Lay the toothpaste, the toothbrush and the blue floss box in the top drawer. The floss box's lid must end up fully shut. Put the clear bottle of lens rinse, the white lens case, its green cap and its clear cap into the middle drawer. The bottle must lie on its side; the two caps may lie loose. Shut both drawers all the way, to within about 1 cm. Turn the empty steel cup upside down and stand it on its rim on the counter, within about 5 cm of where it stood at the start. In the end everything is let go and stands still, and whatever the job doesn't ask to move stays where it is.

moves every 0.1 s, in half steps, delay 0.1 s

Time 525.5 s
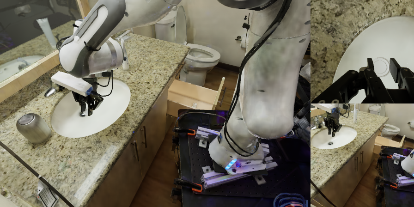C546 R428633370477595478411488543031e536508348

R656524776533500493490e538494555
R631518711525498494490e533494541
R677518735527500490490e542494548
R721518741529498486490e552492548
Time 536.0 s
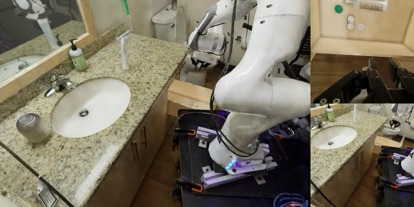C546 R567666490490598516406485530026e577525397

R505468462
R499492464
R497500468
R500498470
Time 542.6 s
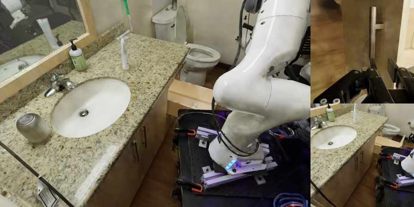C546 R615689456454586523423448538026e594535401

R487566517
R491552517
R493540517
R495530516
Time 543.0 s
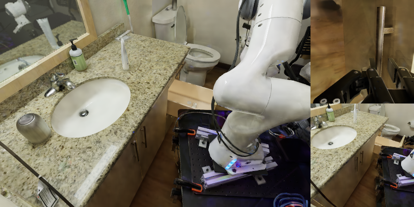C546 R612699457453586522423448538026e595542405

R497524512
R497522510
R499516508500502496474
R500512506500502496474
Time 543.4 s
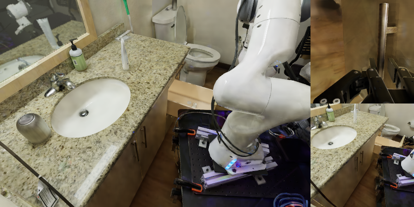C546 R611702458453586522423448538024e595545407

R501510506500500496477
R501508506500500496486
R501508506500500496488
R501508506500500496488
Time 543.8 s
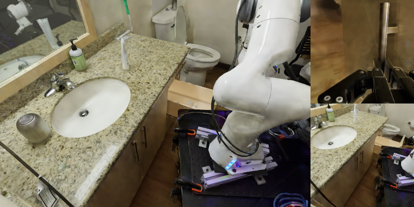C546 R610703458453586522423448538012e595545407

R502508504500500496488
R501508506
R501508506
R501508506
R501508506
R485506513502500498490
R468506521504500502490
R441506535505500506490
R414504547507500511490
R416504547507502511490
R405504552507502513490
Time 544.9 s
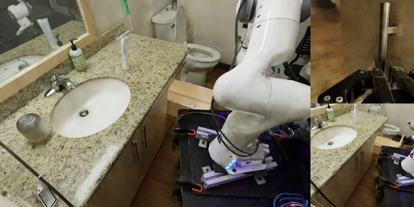C546 R606703461451584523424446537012e595545407

R401504554507502513490
R403502554507502513490
R399502556507502515490
R397502558509502515490
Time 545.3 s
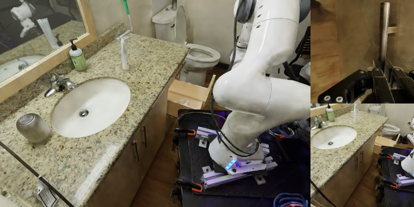C546 R594702466446580526428440535012e593546408

R397502558509502515490
R395500558509502517490
R395500560509500517490
R397500558507500517490
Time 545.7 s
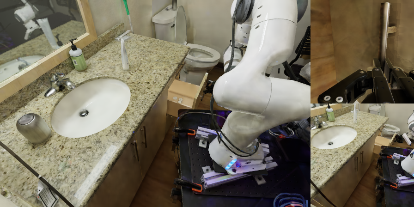C546 R581702473441576529432435533012e591548410

R397498558509500517490
R395498560509502517490
R397498560509502517490
R395496560508500519490
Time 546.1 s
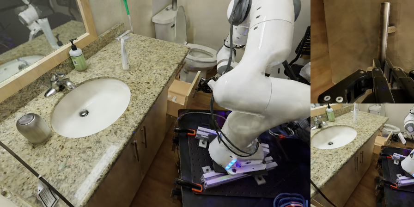C546 R568702479437571531436429531012e589551411

R393496561508500519490
R397496560508500519490
R401496558507502515490
R409496553505502510490
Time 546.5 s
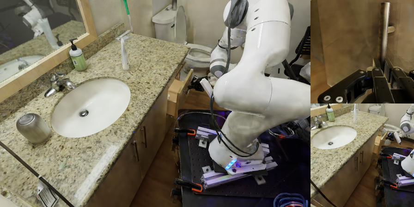C546 R555702485432565533441424528012e586555413

R422496548505502508490
R443496537503502506490
R453496534
R459496531
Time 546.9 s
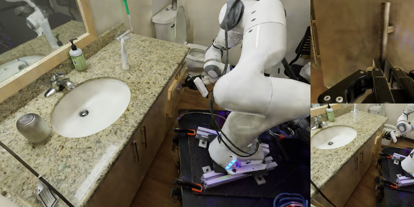C546 R545702489429562534444421527012e584557415

R463496529
R464496527
R468498525
R468498525
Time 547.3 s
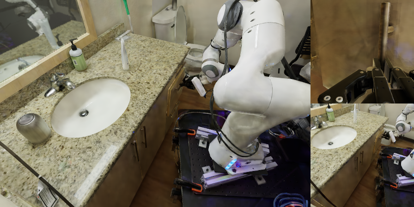C546 R542702491428561534445421526012e583559415

R468496525
R468498525
R468498525
R472498524
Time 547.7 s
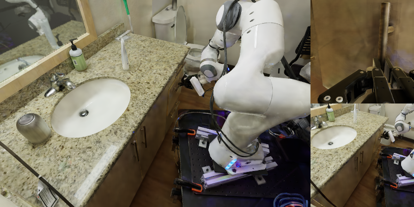C546 R540702492428561535445420526012e582559415

R478498522
R482498519
R487498517
R487498517
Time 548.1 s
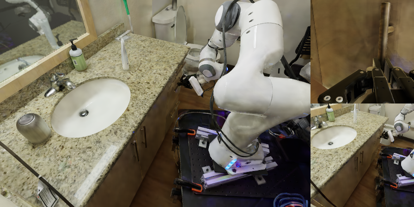C546 R538702493428561534445420526012e581559416

R487498517
R489498517
R491498515
R491498515
R499498512498502498516
R507498507498502498516
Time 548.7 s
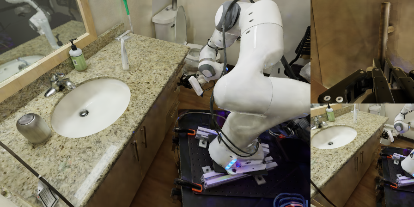C546 R538702493428561535445420526012e581560416

R507498507498502498516
R508500501498502500508
R519494488
R530488480
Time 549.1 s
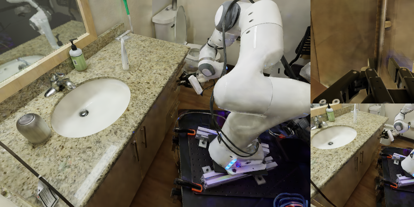C546 R538701495429560536445420525028e581560416

R547476470
R561462461
R577456448496500500515
R580452436496498500515
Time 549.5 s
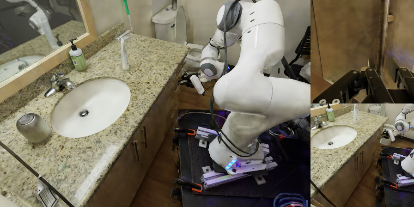C546 R543700496430561537445420526029e583559415

R574454432496496500513
R549462438496494502500
R539466439496492502516
R533472441496492502516
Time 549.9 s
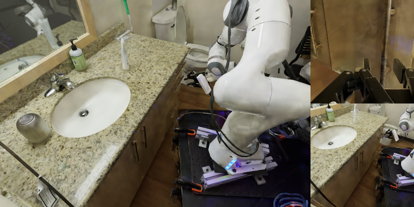C546 R552697493431561538446421528044e587554413

R533474443496492500514
R533476444498492500505
R528474448498492502500
R526474450498492502500
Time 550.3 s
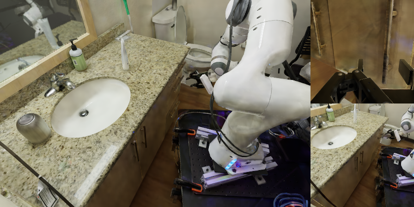C546 R556696490431561538445421528060e588552412

R524476450498492502500
R524476452498494502500
R524476452498494502500
R518478455498492500500
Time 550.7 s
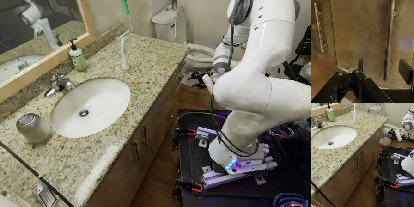C546 R559695489430561537446421528060e589551411

R514478457498492500500
R509480459500492500500
R505480458500492502500
R505482460498492502500
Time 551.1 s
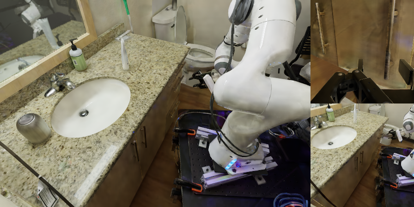C546 R560695488430561537445421528060e590551411

R507482460498494502500
R509482467
R506486472
R501492482
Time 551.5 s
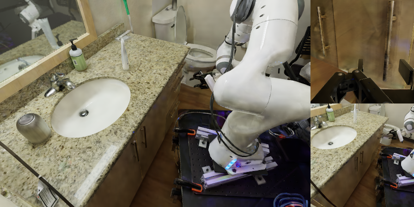C546 R561693485429561536445421527060e591549410

R497498490
R496504498
R496506504
R498506506
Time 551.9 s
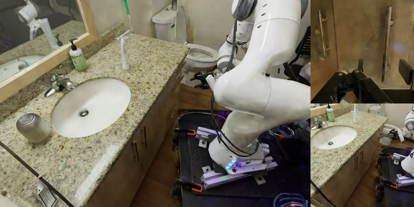C546 R561692482429561535446421527060e591547409

R498506506
R498506506
R498506506
R498506506
R498506506
R500506506
R501506506
R501506506
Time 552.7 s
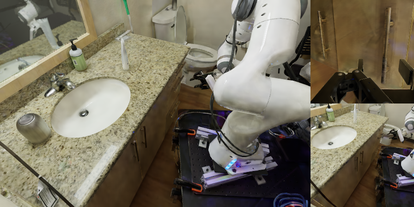C546 R561692482429561535445421527060e591547409

R502506504
R502506504
R502506502
R502504502
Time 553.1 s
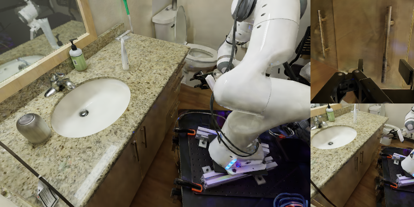C546 R561692483429561535445421527060e591547409

hold
hold
hold
hold
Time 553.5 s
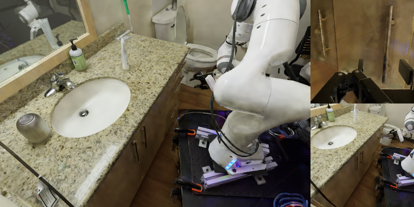C546 R561692483429561535445421527060e591548410

hold
hold
hold
hold
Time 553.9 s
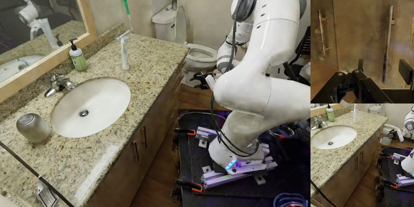C546 R561692483429561535445421527060e591548410

hold
hold
hold
hold
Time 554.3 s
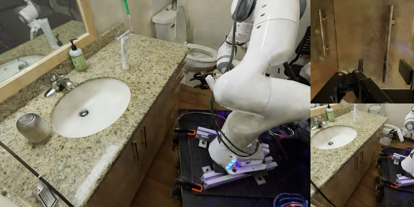C546 R561693483429561535445421527060e591548410

hold
hold
hold
hold
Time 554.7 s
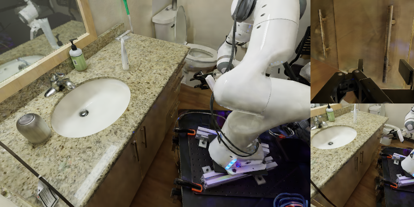C546 R561693483429561535445421527060e591548410

done
